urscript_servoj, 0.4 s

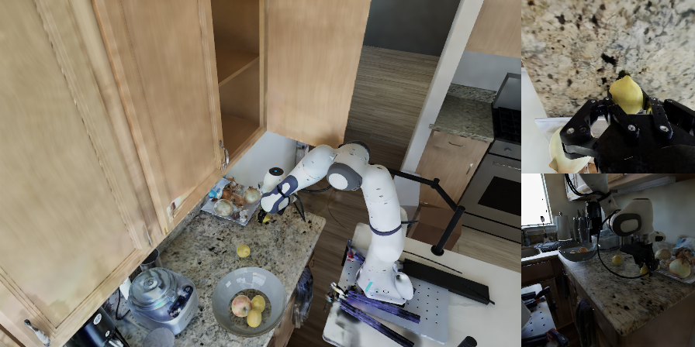R joints -1 24 -8 -127 18 161 -25, 586 -103 30, 18 1 -98, -1 100 1, 51. Camera 114 932 1273, 33 -70 -64, -91 -42 0
servoj([-0.0176, 0.4135, -0.1376, -2.2157, 0.3127, 2.8147, -0.4347])
rq_move(107)

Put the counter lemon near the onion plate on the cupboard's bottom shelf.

servoj([0.0637, -0.0015, -0.2222, -2.4342, 0.1131, 2.7233, -0.2427])
rq_move(222)
